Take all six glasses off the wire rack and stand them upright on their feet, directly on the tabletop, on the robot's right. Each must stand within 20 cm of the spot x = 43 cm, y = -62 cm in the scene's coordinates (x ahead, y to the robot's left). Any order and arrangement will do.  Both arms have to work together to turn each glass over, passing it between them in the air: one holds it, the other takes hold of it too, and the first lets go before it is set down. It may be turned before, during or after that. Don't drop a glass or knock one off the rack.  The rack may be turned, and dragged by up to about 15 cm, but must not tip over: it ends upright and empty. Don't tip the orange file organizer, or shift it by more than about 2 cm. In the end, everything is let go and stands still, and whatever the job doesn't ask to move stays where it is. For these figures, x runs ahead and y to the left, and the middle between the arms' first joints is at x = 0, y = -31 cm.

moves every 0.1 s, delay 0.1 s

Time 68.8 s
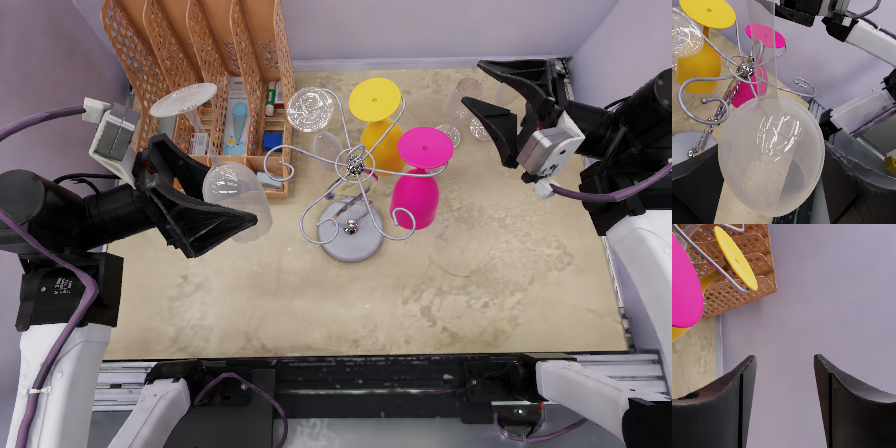C572 R541601331406500534513408536046 L472604294594501534528443423069

R479483488512496495500 L531472503469508492490
R479483488512496496500 L532474503469507492490
R478484488512496496500 L535477504469506493490
R478485489512497496500 L536478505469506494490
R478485491512498496500 L538478507470505495490
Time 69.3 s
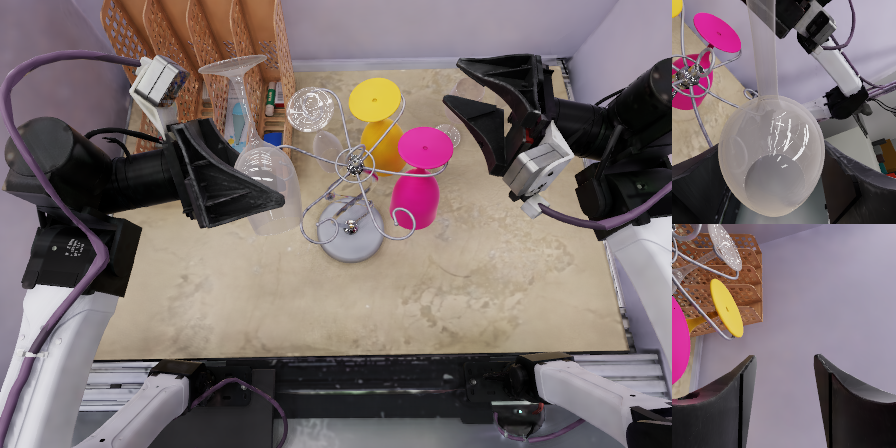C572 R532593324403499524506403523046 L484595294598501520512418444069

R478485490512499496500 L539479507470505495490
R479485491512499497500 L540479506471505496490
R480485492512499497500 L539479506472505496490
R487491497509500498500 L529482506479502497490
R487493500508500498500 L525483506481501498490
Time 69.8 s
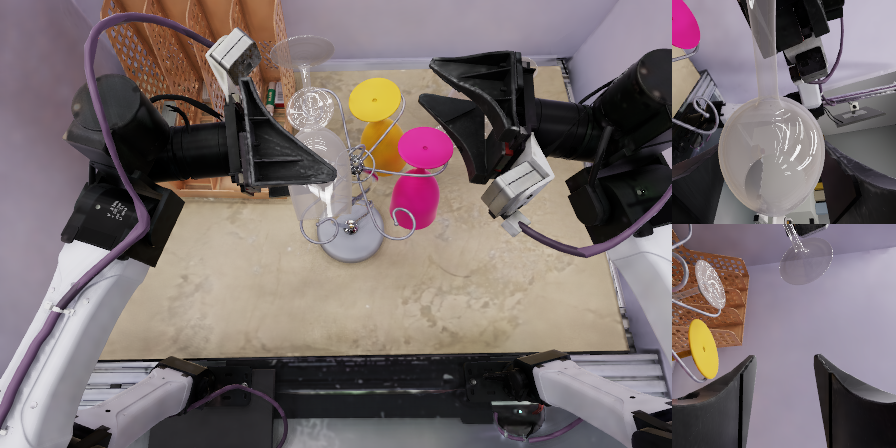C572 R522585317401499517503400509046 L499589295600501509503404474069

R487497502506500498500 L522483505484501499490
R485497502506500498500 L523482504486502498490
R487500505504500498500 L520486503488502499490
R489506510 L515490503490501499490
R490510514500501498500 L512490504493500499490
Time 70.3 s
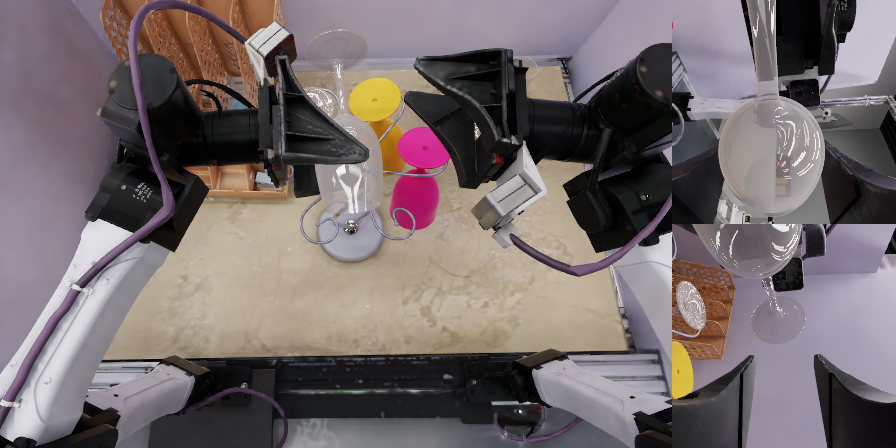C572 R517579312401498512502400500046 L506586296600501505501400493069

R489511515 L511490503495500499490
R488511514500501499500 L511490502496500499490
R489510513500500499500 L512490502496501499490
R489508512 L512490502496501500490
R491507513 L510491502497500500490
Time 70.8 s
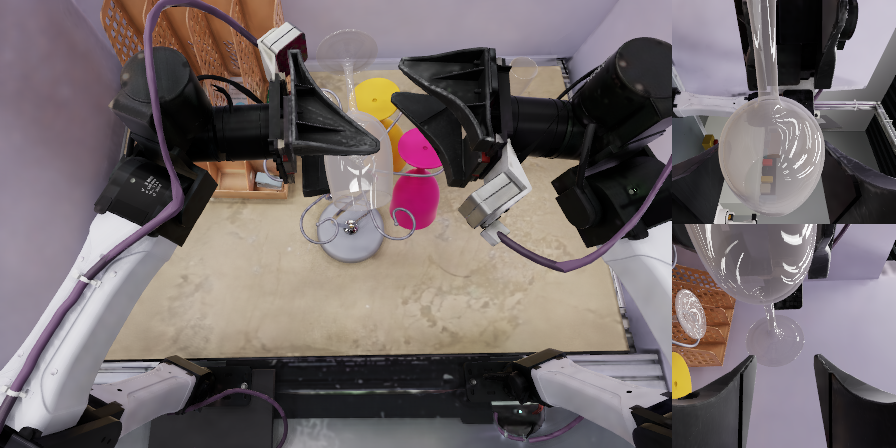C572 R513580313400499510501400501046 L508585296600501504501400499069

R493506512 L508493501
R496507512 L506494501
R497507512 L506494501
R498508512 L506494500
R498508513 L506494500
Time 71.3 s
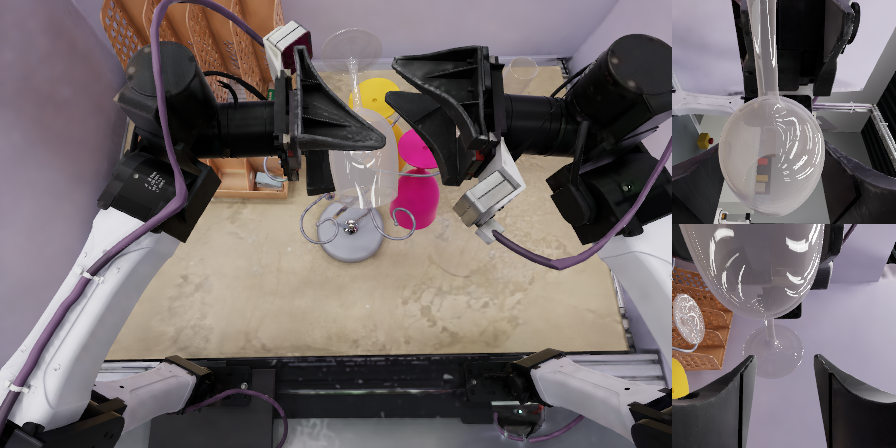C572 R512580313400499509501400501046 L509584297600501504501400502069

R498507511 L504495500
R499504508 L503497501
R500500503 L501500502
R500497500
R500497499
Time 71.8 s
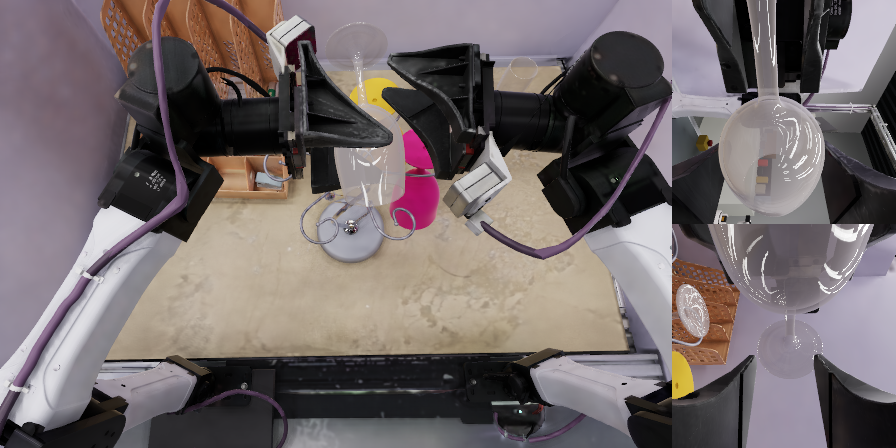C572 R511583316401500511500400501046 L511583297600501504501400501069

R500498498
R500498498
R500499498
hold
hold
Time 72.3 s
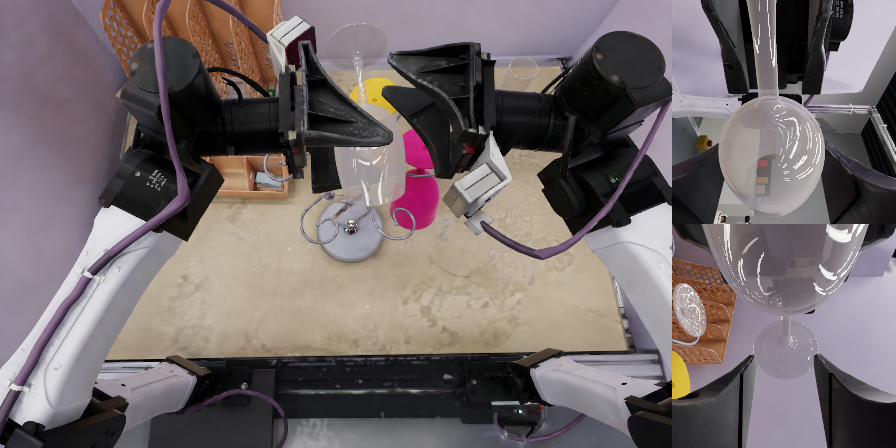C572 R511582316401500511500400500046 L511583297600501504501400501069

R494500500500496500500
R487500500499494500500
R482500501499492500500
R480502501498492500500
R483503501498493500500
R487502500498494500500
R489501499499495500500
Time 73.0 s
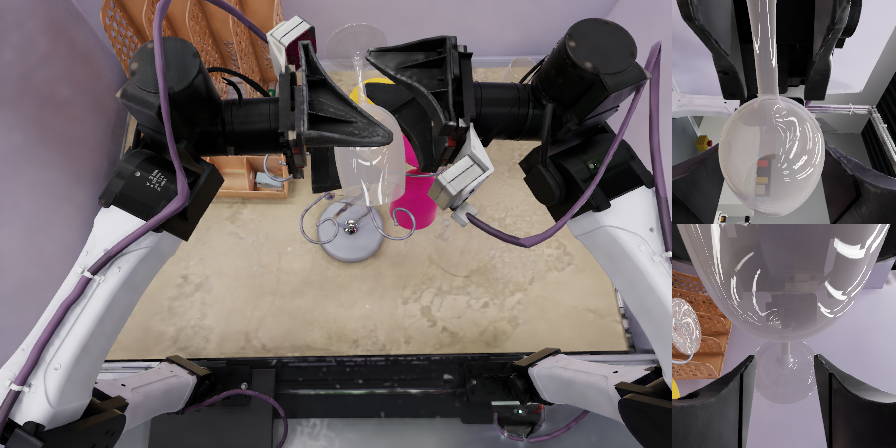C572 R505582317400499505501400500046 L511583297600501504501400501069

R490501498499495500500
R490501498498495500500
R491502499498496500500
R493502500498497500500
R494503499498497499500
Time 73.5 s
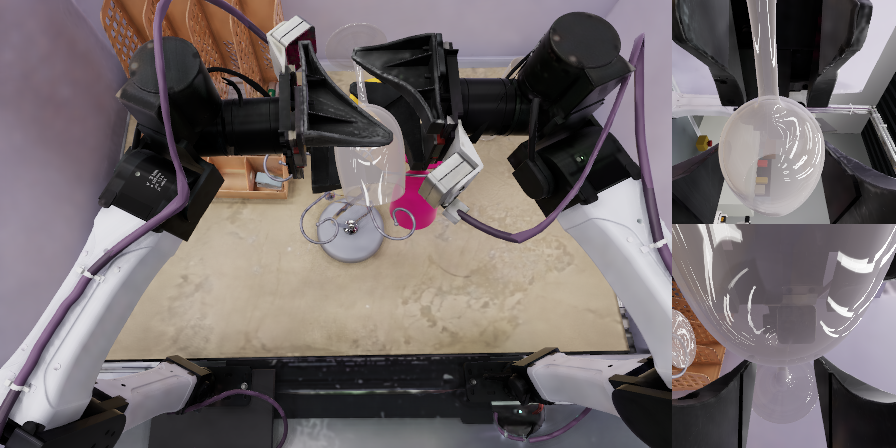C572 R502581317400499502501400499046 L511583297600501504501400501069

R495502500498497499500
R497502500498498499500
R498505500497498499500
R498507500496498499500
R498507500496498499500
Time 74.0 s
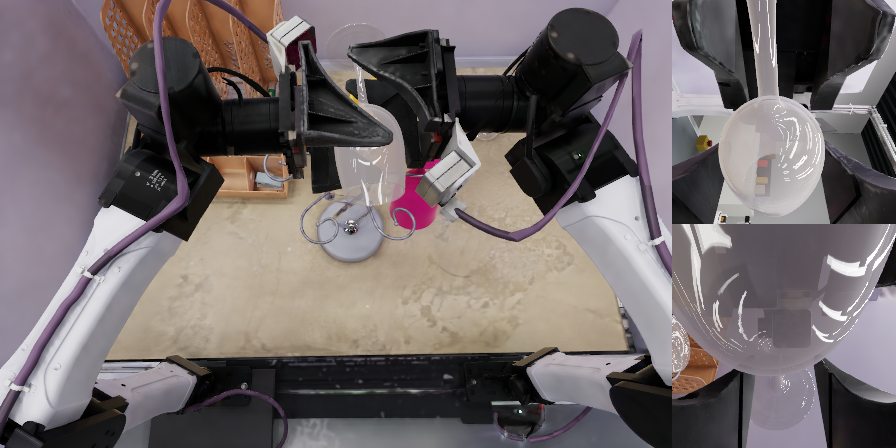C572 R501580317400498501502400498046 L511583297600501504501400501069

R498507500496498499500
R499507501497499499500
R499505500
R500503500
R500503500
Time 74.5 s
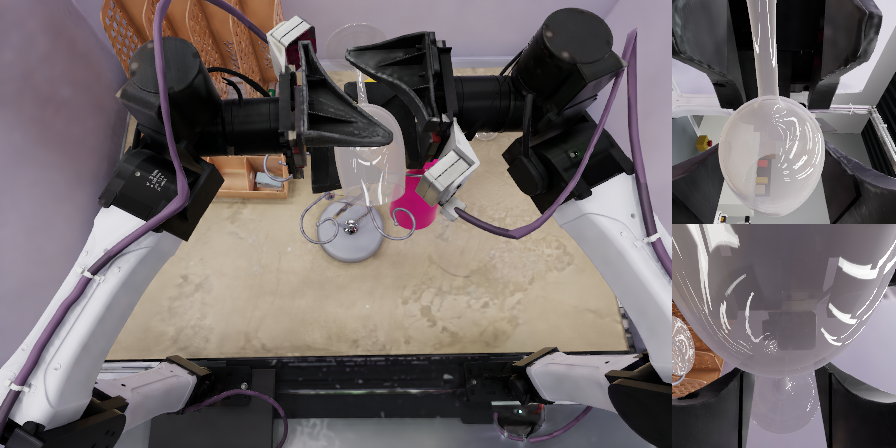C572 R501581317400499499501400500046 L511583297600501504501400501069

R500503500
R500502500
hold
hold
R500501500500500500460
R500501500500500500460
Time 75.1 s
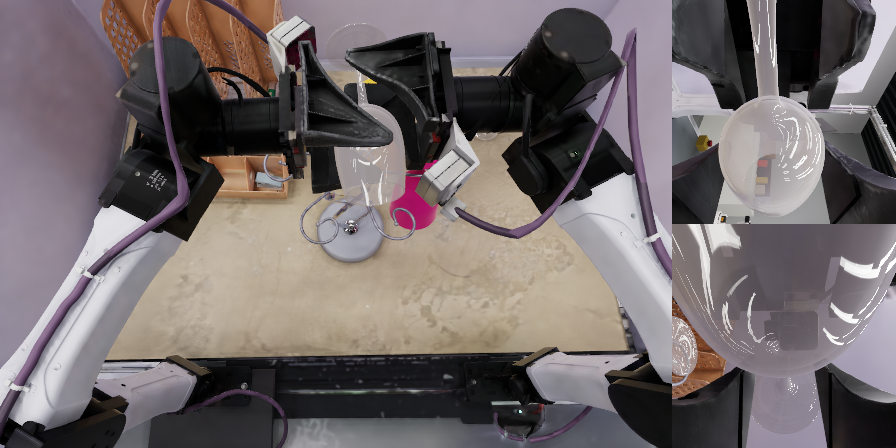C572 R501582317400499499501400501040 L511583297600501504501400501069

R500501500500500500466
R500500500500500500492
R500500500500500500493
R500500500500500500493
L500500500500500500521
L500500500500500500521
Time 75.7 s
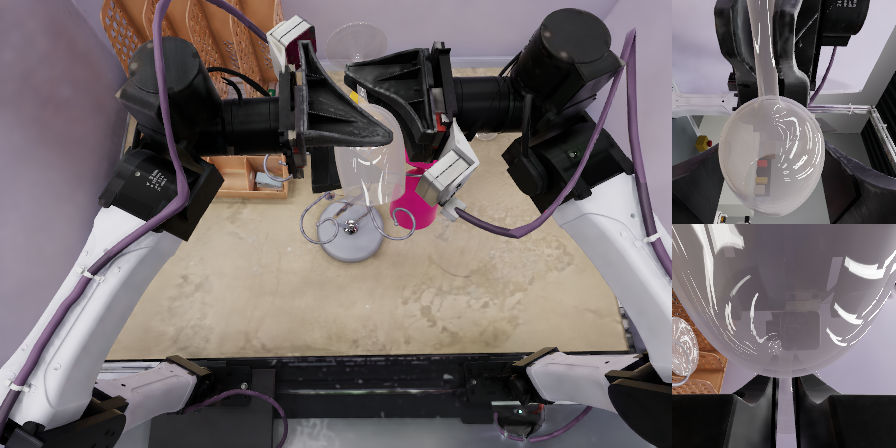C572 R501582317400499499501400501009 L511583297600501504501400501069

L500500500500500500520
hold
R500498500
R500498500
R500498500
R511498500 L490501500500498500500
R521498500 L481501499500495500500
R535501503499502500493 L468501499501491500500
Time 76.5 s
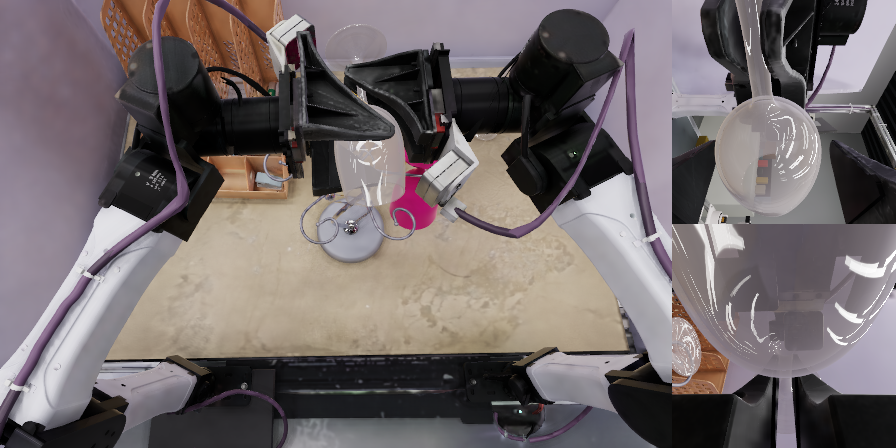C572 R501583317400500498500400502009 L511583297600501505501400501089

R546501504498504500493 L458501499503488499500
R545495500499504501493 L461500500503489499500
R542495498497505502493 L467505507506491500500
R539501499494507502493 L473509515509494502500
R536505503492509502493 L476514520510496503500
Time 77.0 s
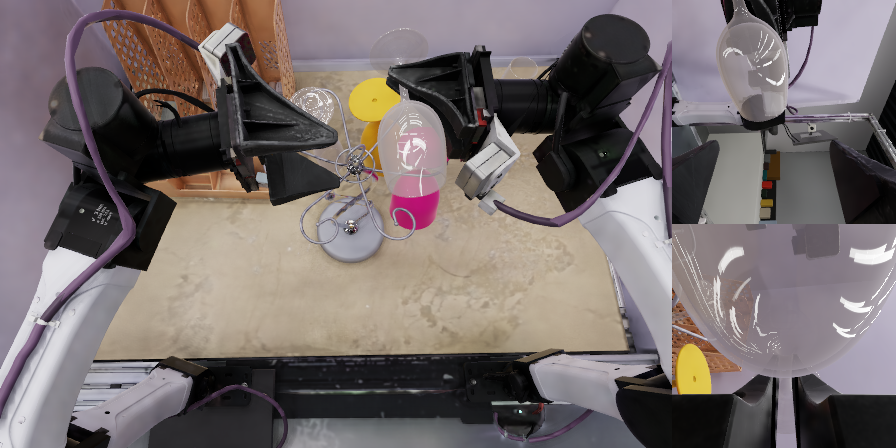C572 R514588321400501504499401510009 L497581296598499518499400496089

R538509509490511502493 L477518525513497504500
R538509511489512503493 L480520526514498505500
R534507509491512503493 L483521526513499505500
R536507510491513504493 L483521527514499505500
R537506510491514504493 L481518526516500505500
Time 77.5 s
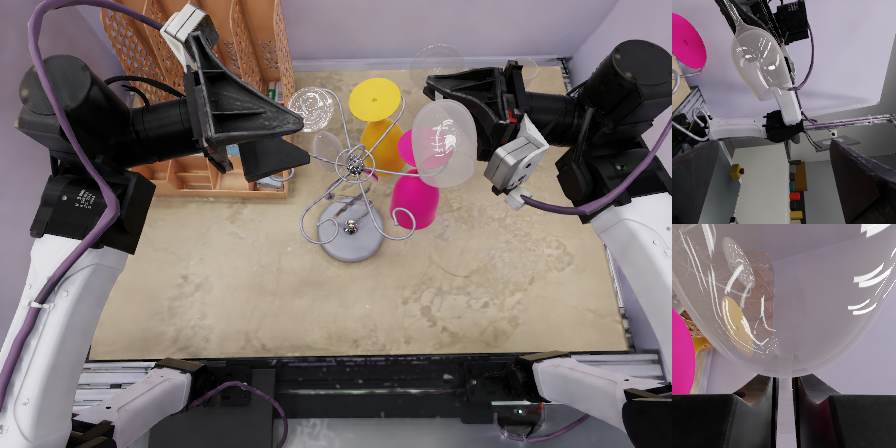C572 R527597326401502517503404529009 L490585304597499523504402482089

R535504510493513504493 L482515523516500505500
R537506513492514505493 L481514524517500505500
R537509514491515505493 L481513524518500505500
R534508512492514505493 L482510521517500504500
R536508513492515506493 L481512523518499505500
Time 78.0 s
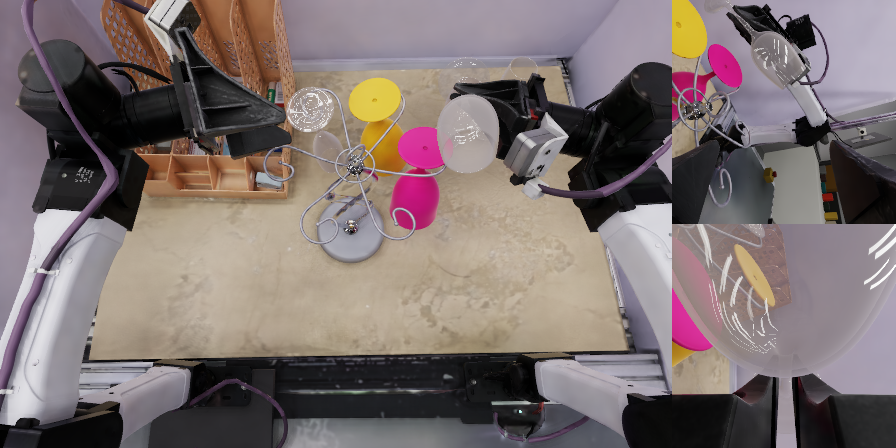C572 R539606331405503530512411544009 L483591312597501524509406467089

R537507513492515506493 L480514524518499505500
R535506512494514506493 L481513523517499505500
R536507514493515506493 L481516524518499505500
R536510516493515507493 L482519525518500505500
R534511515493514506493 L483517523517500504500
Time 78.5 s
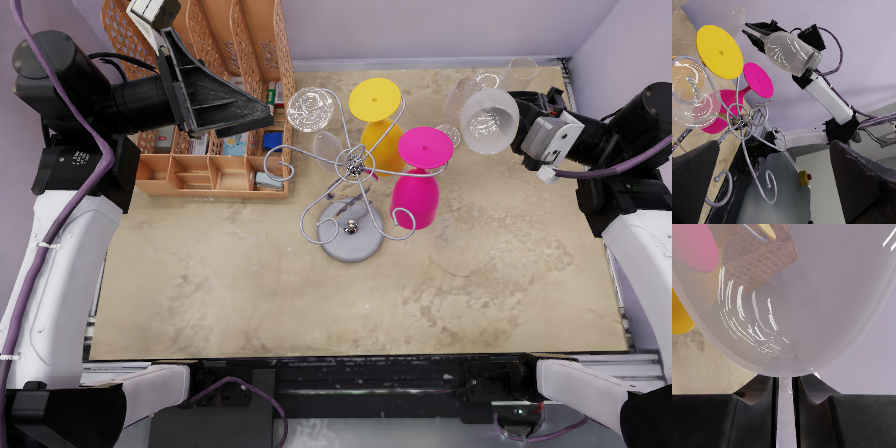C572 R550614336410503544525420555009 L477596319596501527515414451089

R536515518493515507493 L483521524517500505500
R537519520491516508493 L484524525518500505500
R535520520492515508493 L485524523517500505500
R537521520492516508493 L486528523517499505500
R539519520493516508493 L486532523516499505500
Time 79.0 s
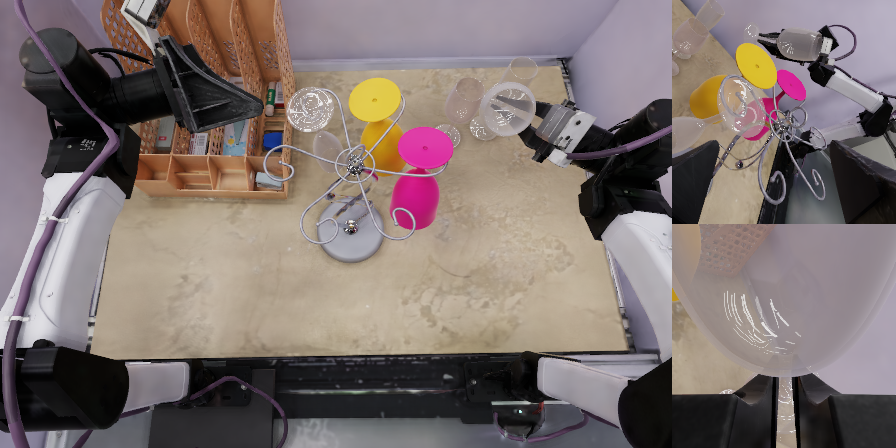C572 R561624341418504557540432562009 L473602327596501527519426436089

R537517518494515508493 L487533521515499504500
R539518518494515509493 L489538520514499505500
R540520518494516509493 L490540519514499505500
R539518517495515509493 L491538516514498505500
R541518516495515509493 L492539514514498505500
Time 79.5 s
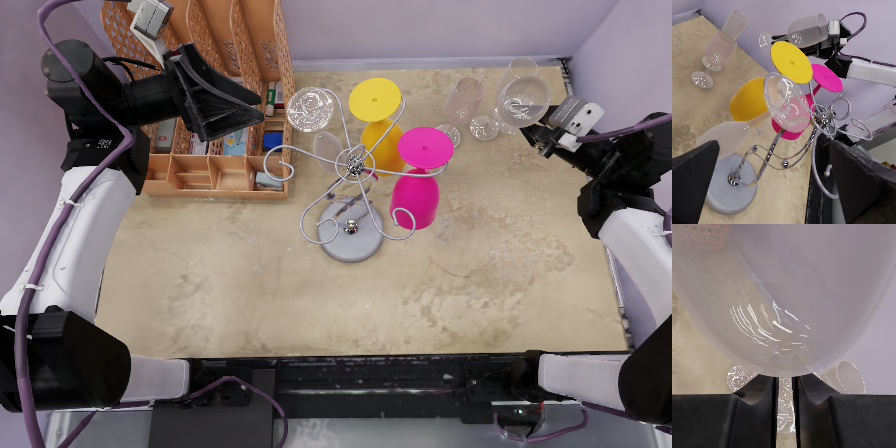C572 R572635347428505569557447563009 L471611333596501528523440424089

R542518516496515510493 L493541513514498505500
R541517515496515510493 L494540512514497505500
R541519515497516510493 L496542510514497505500
R541518515497515510493 L498542508515497505500
R541517516498515509493 L499541508515497505500
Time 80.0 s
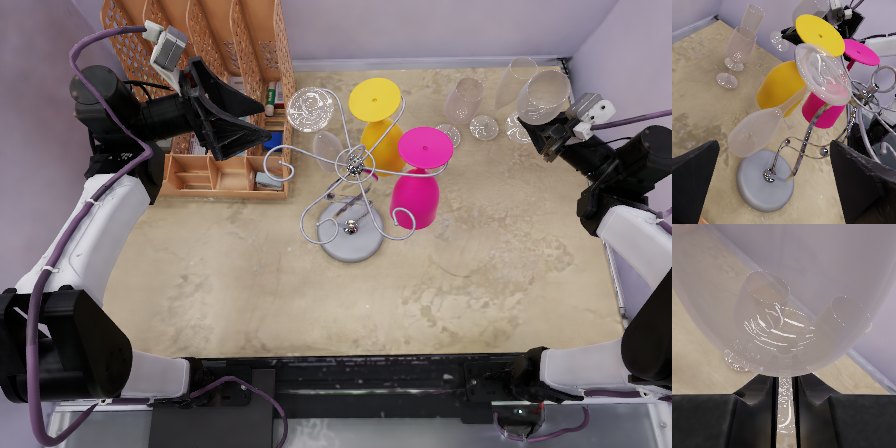C572 R585647352439506579572464559009 L470623335596501529526455415089

R541518518498516509493 L501542507515497505500
R541519519498516509493 L503543505515497505500
R539517520499516509493 L505543503515497505500
R538516523500516509493 L507542501515497505500
R538513527501516508493 L508541500516497504500
